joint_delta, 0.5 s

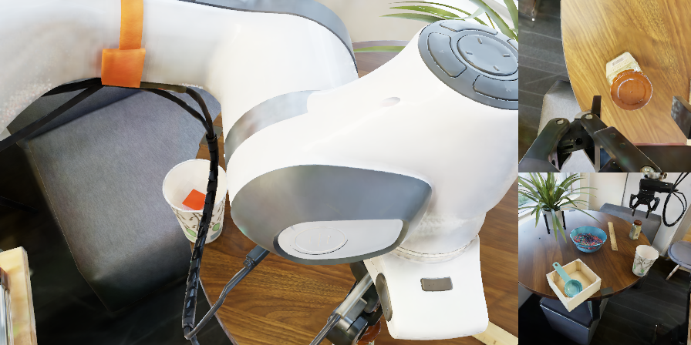R joints -1 5 -13 -106 1 112 47, 569 -144 137, 0 0 -100, 89 46 0, 69. Camera 394 -283 639, 21 56 -80, 94 -35 0

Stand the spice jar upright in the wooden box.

R500506501475502529513499
